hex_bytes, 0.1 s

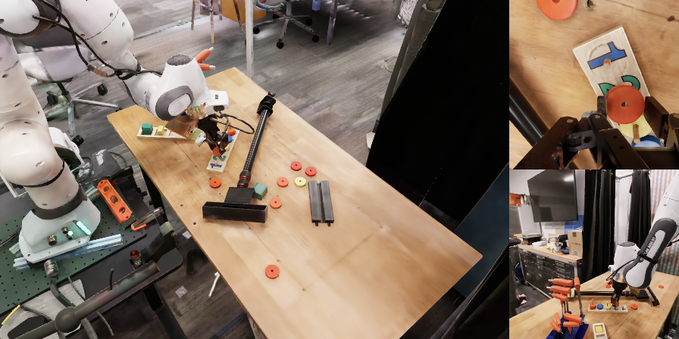R -121 813 858, 20 98 3, -77 14 62, 35. Camera 862, 0 73 69, 100 0 0

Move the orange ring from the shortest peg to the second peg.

800800800800800800FFF
